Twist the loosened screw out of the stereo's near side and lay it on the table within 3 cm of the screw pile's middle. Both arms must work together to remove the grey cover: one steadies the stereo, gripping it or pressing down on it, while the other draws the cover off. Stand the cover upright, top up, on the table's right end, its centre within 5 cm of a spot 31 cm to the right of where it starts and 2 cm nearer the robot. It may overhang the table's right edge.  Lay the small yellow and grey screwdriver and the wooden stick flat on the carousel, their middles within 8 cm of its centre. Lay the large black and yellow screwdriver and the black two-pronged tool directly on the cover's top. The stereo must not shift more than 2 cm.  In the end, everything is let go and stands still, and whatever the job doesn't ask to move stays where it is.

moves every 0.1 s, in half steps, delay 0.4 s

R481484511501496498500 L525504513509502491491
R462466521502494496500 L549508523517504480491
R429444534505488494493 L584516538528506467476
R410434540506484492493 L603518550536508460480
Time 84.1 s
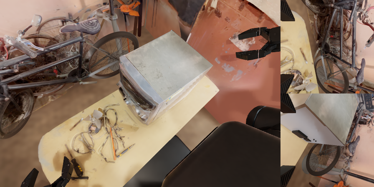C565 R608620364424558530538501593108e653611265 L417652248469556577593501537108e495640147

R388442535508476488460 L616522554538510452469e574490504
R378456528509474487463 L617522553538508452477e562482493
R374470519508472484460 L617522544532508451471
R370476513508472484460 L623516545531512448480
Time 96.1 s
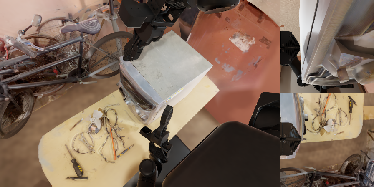C565 R492604334451587493450478584000e606541327 L538640299523433571440433456000e500651180

L511502479501500503514
L524504458499500506506
L513514453495500531508
L493524456493500555500
L471524460495500563512e411478437
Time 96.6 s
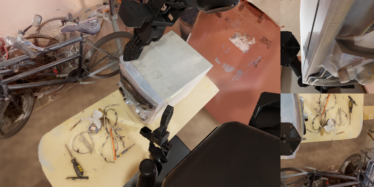C565 R492604334451587493450478584000e606541327 L538640298524433571441433456001e499651179

L473520461495502563511e414470440
L473520464495500563516
L472518466495500563511
L479522471495502563514
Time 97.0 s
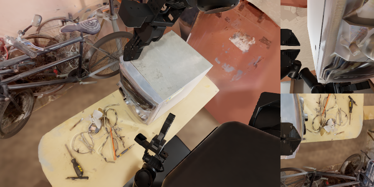C565 R492604334451587493450478584000e606541327 L540644290541446573462417460009e491648168

L479524476497500563509
L483528480495500563511
L486530484493502562507
L489534490495502563508
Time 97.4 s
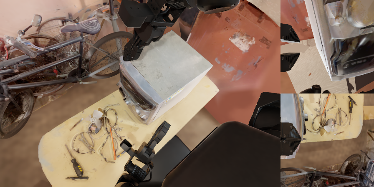C565 R492604334451587493450478584000e606541327 L535651282562475574505407465025e474641157

L490534497496502561505e479486498
L496540503496502561500e489498508
L495540509495502563500
L501544512493502562500
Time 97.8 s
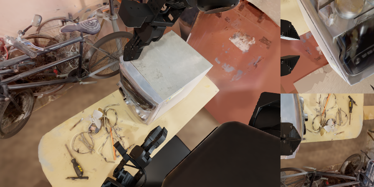C565 R492604334451587493450478584000e606541327 L531659279566510575548418469037e463634152

L505542516496502561500
L510542516496504561500
L509542518496504561500
L509534518497504550500e543544566
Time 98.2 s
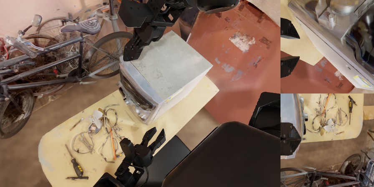C565 R492604334451587493450478584000e606541327 L529670279553543573580447472040e460633155

L510528512495504540500e545538557
L506514505498502521500
L507500504
hold
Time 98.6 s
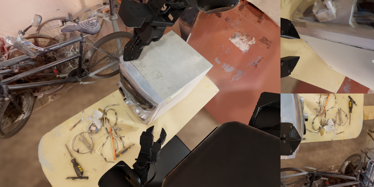C565 R492604334451587493450478584000e606541327 L529680283529566570595487473040e463641167

hold
hold
L499504497495512509500
L496508494494526517500
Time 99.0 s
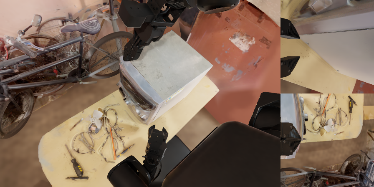C565 R492604334451587493450478584000e606541327 L530683284520570569596500472040e468644174

L495504497492540525492
L493508492488550532492
L494504499489552535487
L490508497491552536490
L493510496491554536489e441424634
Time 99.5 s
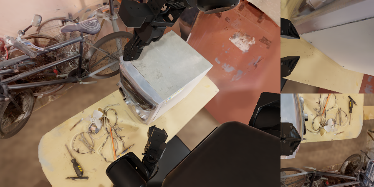C565 R492604334451587493450478584000e606541327 L530685282523575562591506459039e464643181

L488516496488554537492e449404640
L484520501488554537493
L483524503490552538495
L483528503490552538500
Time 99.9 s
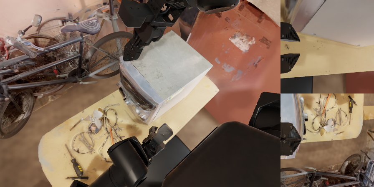C565 R492604334451587493450478584000e606541327 L529687280525585546565520427027e454635205

L484530501488554537500e531372619
L479526505490544533500e541394592
L478522507493536528500
L489512504497518514500
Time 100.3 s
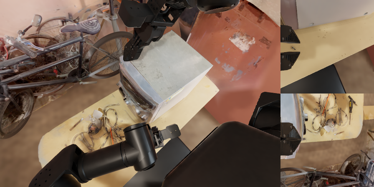C565 R492604334451587493450478584000e606541327 L529691279517594529527524407019e449615231

L492504503500504504500
hold
hold
hold
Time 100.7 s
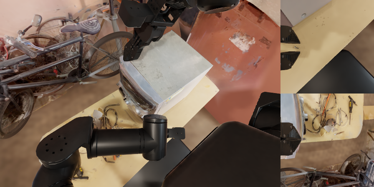C565 R492604334451587493450478584000e606541327 L527696279505598519494519402018e456596248

hold
L501506498
L502510501
L504512500
L506512501500502500494
L507514499500502500494
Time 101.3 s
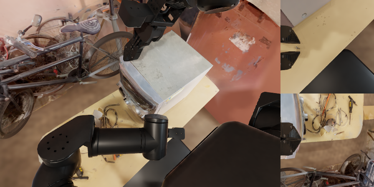C565 R492604334451587493450478584000e606541327 L526696279504598519493519402018e457595249

L504512500e504522496
L504512500e502524492
L504514497
L503510499
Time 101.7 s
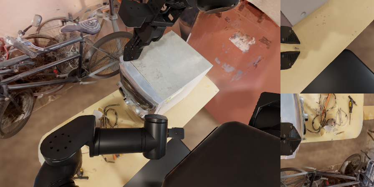C565 R492604334451587493450478584000e606541327 L526698280504598519493519402015e457596249

L503510499
L504512500
L505508498
L504508500
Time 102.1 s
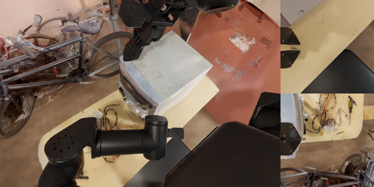C565 R492604334451587493450478584000e606541327 L527701280504598519493519402013e458599248

L504512502e502520492
L504510500e500522491
L504510493
L500500500
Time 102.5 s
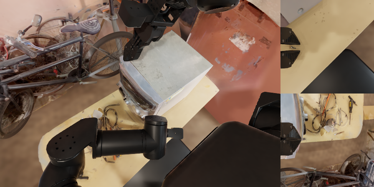C565 R492604334451587493450478584000e606541327 L527703280504598519493519402013e458600248

L500500500500500500500
hold
hold
hold
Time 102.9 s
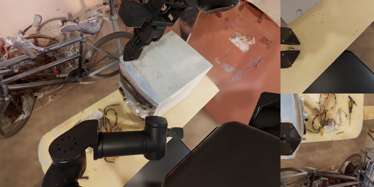C565 R492604334451587493450478584000e606541327 L527703281504598520492520402013e458602247

hold
L501502498500500500488
L501504498500500500488
L501504498500500500493
hold
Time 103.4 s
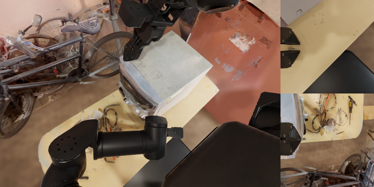C565 R492604334451587493450478584000e606541327 L527703282504598520492520402013e458602247

hold
hold
hold
hold
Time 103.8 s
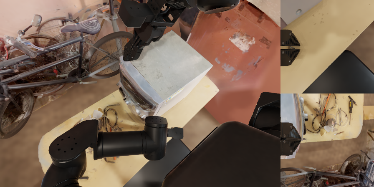C565 R492604334451587493450478584000e606541327 L527704282504598520492520402005e458602247

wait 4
L496482489
L496460482
L477440479500486496496
L455434473499472493496
L431434467497454487496
L421430466496440482496
L420448477494434481496
L419452497497426480496e441494418
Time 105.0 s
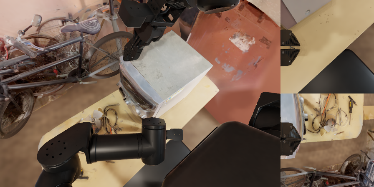C565 R492604334451587493450478584000e606541327 L522696277504598519500519402005e453602243

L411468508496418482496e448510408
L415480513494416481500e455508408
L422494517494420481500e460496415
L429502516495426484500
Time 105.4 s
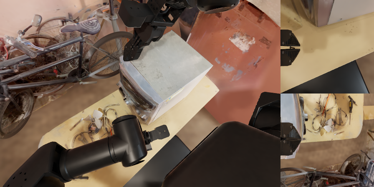C565 R492604334451587493450478584000e606541327 L509686269507598516537513408003e440605228

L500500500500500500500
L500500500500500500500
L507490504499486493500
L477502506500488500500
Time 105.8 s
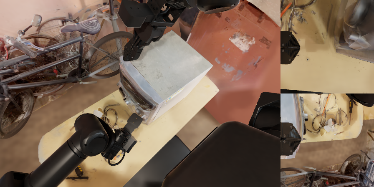C565 R492604334451587493450478584000e606541327 L493683271511598517581501442000e431605212

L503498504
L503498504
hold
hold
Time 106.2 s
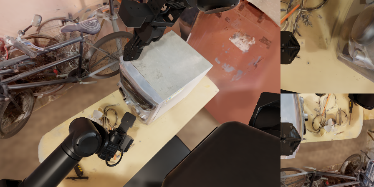C565 R492604334451587493450478584000e606541327 L491683271511598516585500447000e430605209

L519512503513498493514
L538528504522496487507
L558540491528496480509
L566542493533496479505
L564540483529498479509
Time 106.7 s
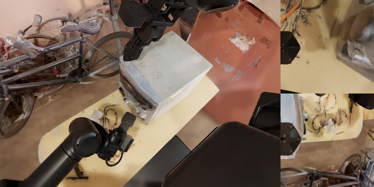C565 R492604334451587493450478584000e606541327 L492683272512597519585500447001e430606207

L562540480523498480507
L535526484510498489505
L515512483
hold
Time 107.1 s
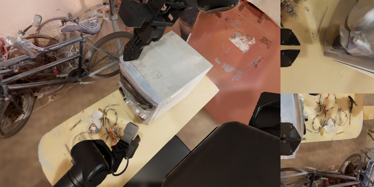C565 R492604334451587493450478584000e606541327 L501690274522588542587502451010e431614191

hold
hold
L500504500
L501510498
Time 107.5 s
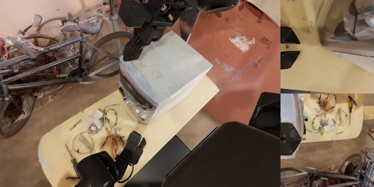C565 R492604334451587493450478584000e606541327 L507694272527583548588500452016e433617183

L499514497
L500516496
L502514496
L502512496
L504512497
L503514499
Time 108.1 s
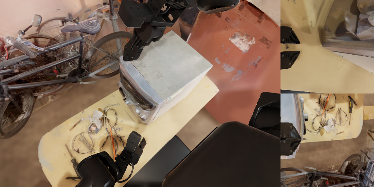C565 R492604334451587493450478584000e606541327 L507696272527583549588500452016e433617183

L504512497
L503510499
L503512499
L504510497
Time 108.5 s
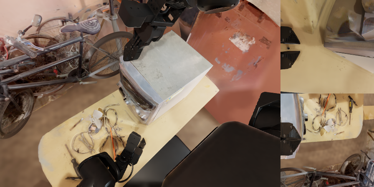C565 R492604334451587493450478584000e606541327 L506698272527583549588500452016e434617182

L504512497
L503512499
L502510496
L500500500500500500500
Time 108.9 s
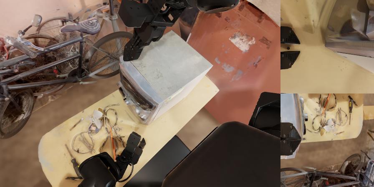C565 R492604334451587493450478584000e606541327 L506700272527583549588500452016e434618182

hold
hold
hold
hold
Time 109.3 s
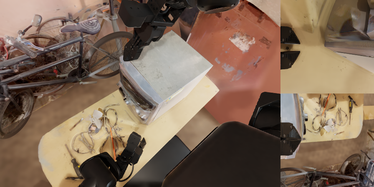C565 R492604334451587493450478584000e606541327 L507700272527583549588500452016e434618182

L499500497
L498496495
L496494494500500500495
L496494494500500500495
L497496496
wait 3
L500500500500500500489
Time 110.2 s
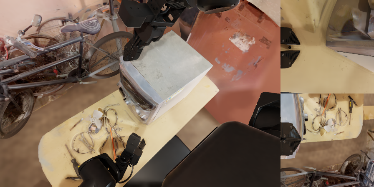C565 R492604334451587493450478584000e606541327 L507700271527583549588500452012e434618181

L500502500500500500489
L500502500500500500494
hold
hold
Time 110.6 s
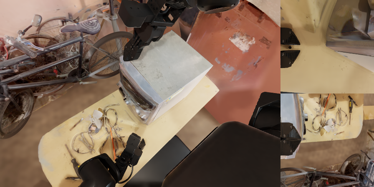C565 R492604334451587493450478584000e606541327 L506700271527583549588500452009e434618181

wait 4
L496490503
L495476506
L476476521493484496499
L459484533485470495499
L446490544482464495499
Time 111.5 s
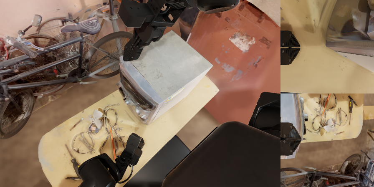C565 R492604334451587493450478584000e606541327 L506700271527583549588500452002e434617182

L445492546479462492499
L442494547479462492499
L441496546479460494499e511518530
L443498543479462494499e513518531
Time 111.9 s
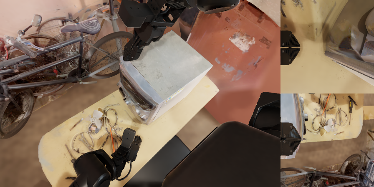C565 R492604334451587493450478584000e606541327 L501697274524586544593493465002e434617184

L445500537479462492499
L444502535479460492499
L444500539479460492499
L449498535480466495499
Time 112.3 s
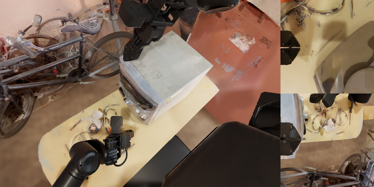C565 R492604334451587493450478584000e606541327 L490696282518592535598483495002e435620191

L452498532482468495499
L472498520491482495499
L488498510
L500496504
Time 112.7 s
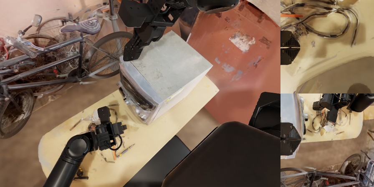C565 R492604334451587493450478584000e606541327 L480697288515596523594479525002e437621197

L500496504
L501496503
L501494503
L501496503
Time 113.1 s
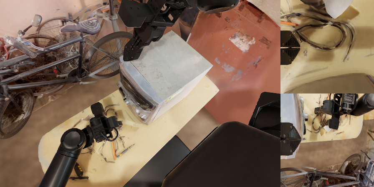C565 R492604334451587493450478584000e606541327 L475698290515597519590479537002e437621201

hold
hold
hold
L499502506504502502499
L497504510505502503499
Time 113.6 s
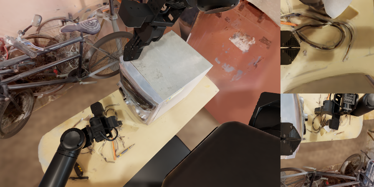C565 R492604334451587493450478584000e606541327 L475697291515597519590478537002e437621201

L498504508505502503499
L499508506505502503499
L500512504
L500510500
L500510500500500500499
L501512498
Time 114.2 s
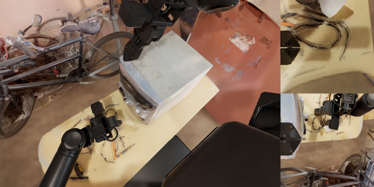C565 R492604334451587493450478584000e606541327 L474698293514596523592479534002e437621201

L502514496
L502514496
L501514498
L500500500
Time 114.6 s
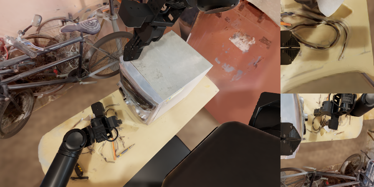C565 R492604334451587493450478584000e606541327 L474699294513596524592479534002e437621201

L500500500500500500499
hold
hold
hold
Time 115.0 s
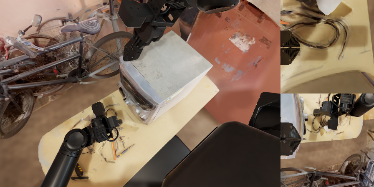C565 R492604334451587493450478584000e606541327 L474700294514596525592478533002e438622201

hold
L499502497500500500514
L499502497500500500509
L498502499500500500506
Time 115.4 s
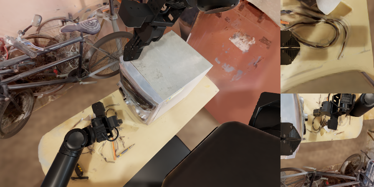C565 R492604334451587493450478584000e606541327 L475700294514596525592478533002e438622201

hold
hold
hold
hold
hold
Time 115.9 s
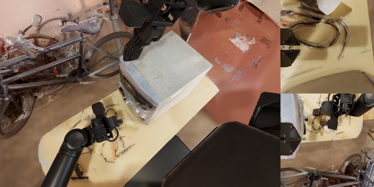C565 R492604334451587493450478584000e606541327 L474700294514596525592478533009e438621201

L496476494
L493452487
L516420481508494493500
L543404473516488486500
L575408462522484480500
L595416459523482476500
